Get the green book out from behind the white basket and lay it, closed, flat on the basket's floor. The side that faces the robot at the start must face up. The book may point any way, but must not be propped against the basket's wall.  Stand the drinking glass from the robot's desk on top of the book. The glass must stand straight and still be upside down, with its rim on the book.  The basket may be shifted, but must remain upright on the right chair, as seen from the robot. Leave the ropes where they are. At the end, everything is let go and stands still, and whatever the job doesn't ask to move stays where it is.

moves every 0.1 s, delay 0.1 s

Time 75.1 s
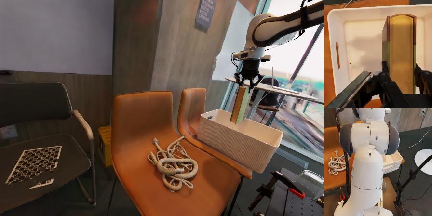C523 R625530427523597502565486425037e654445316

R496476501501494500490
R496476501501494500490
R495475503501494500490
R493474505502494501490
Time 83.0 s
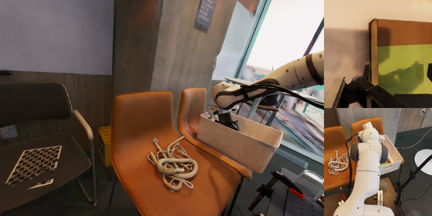C523 R627604424544588483563456436085e641493337

R500496500
R500497500
R501498500
hold
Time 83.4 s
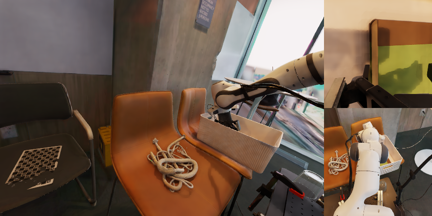C523 R626604425544588483563457435085e642493337

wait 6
R502477498503501503500
R503456496505502507500
R508438486506502510500
R513428475505501512500
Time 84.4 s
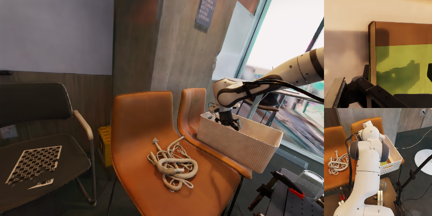C523 R627599425542590485564460434085e643486335

R517428462504500513500
R520433450503499513500
R522446439502497512500
R523457432501496511500
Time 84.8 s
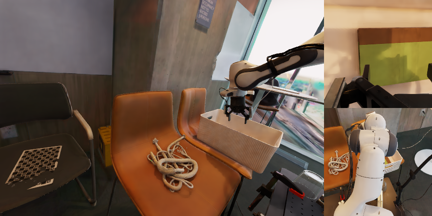C523 R630575422530595491566473430085e652461328

R521469432501495510500
R518475439502495510500
R514478452503495509500
R512482456504496508500
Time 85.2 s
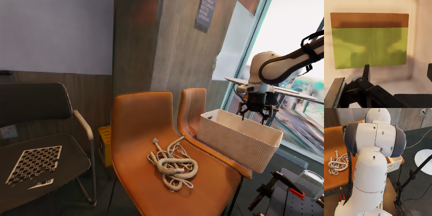C523 R637566403521597491569479430085e660442313

R511486459504496508500
R510488460504495508500
R511490460504495507500
R511491460504495507500
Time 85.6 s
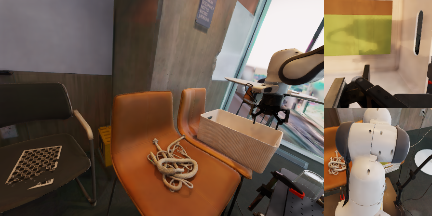C523 R641564389515599492570484431085e663433300

R511491460505495507500
R510491461505495507500
R510490461505495507500
R510490462506495506500
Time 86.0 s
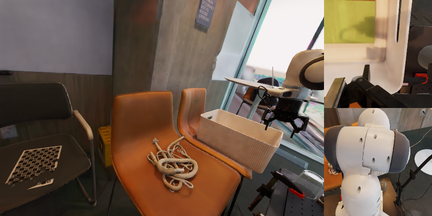C523 R646564375509599493571489431085e665427287

R511490463506495506500
R512490464506495506500
R513490465506495506500
R516494468506495505500
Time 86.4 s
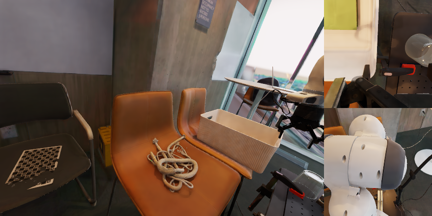C523 R649565359504600494572493431085e664423274

R517498471506495504500
R515500475506495503500
R509498487505495502500
R506498493505495501500
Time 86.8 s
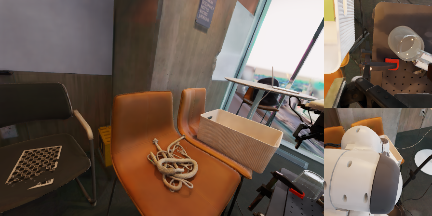C523 R656567346501600495572496431085e665422263

R504498499505495501500
R503499501505495502500
R503498503504495502500
R502497506504495502500
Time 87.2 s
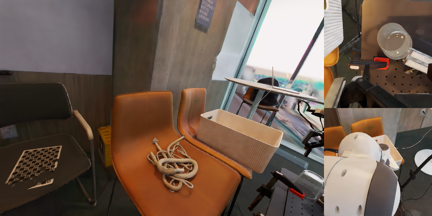C523 R659570340501600496572497431085e665422258

R500496509504495501500
R499495511504495501500
R499495512504495501500
R499494513504495501500
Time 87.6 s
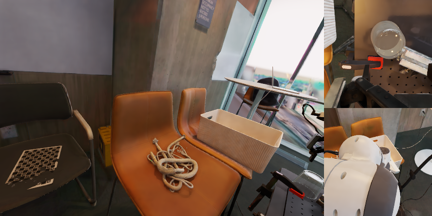C523 R661571336500600496572497431085e665422257

R500494513504495501500
R499493515504495501500
R498492517504495501500
R497491519504495501500
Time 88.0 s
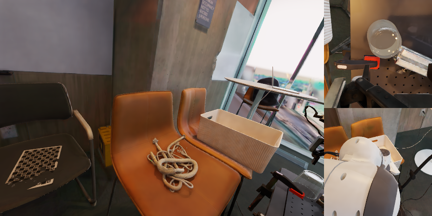C523 R662573334500600496572497431085e665422257

R496490520504495501500
R496490520504495501500
R496491518503496501500
R496494514502498501500
